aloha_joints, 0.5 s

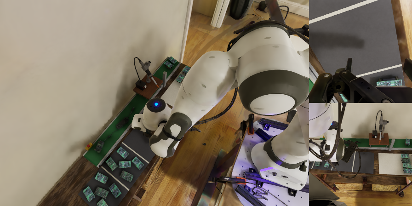R joints 18 38 3 -128 19 173 -65, 499 180 86, 5 10 -99, -92 39 -1, 82. Camera 311 430 993, 27 -43 -86, -85 -53 0
[0.314, 0.668, 0.050, -2.242, 0.329, 3.019, -1.143, 0.93]

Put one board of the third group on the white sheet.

[0.475, 0.733, 0.002, -2.114, 0.260, 2.925, -1.087, 0.93]
